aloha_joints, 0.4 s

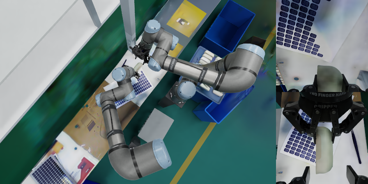R joints -79 -75 -123 -69 109 281, 381 -277 214, 1 34 -94, 100 0 1, 64. L joints -122 -104 -107 -46 68 235, 377 -206 153, -1 -42 -91, 100 -1 -1, 38. Camera 159 39 1256, 9 -12 -99, -80 -60 0
[-2.128, -1.810, -1.874, -0.796, 1.195, 4.108, 0.44, -1.381, -1.302, -2.139, -1.203, 1.909, 4.910, 0.73]

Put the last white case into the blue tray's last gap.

[-2.128, -1.810, -1.874, -0.795, 1.196, 4.108, 0.00, -1.346, -1.338, -2.246, -1.050, 1.917, 4.957, 0.73]
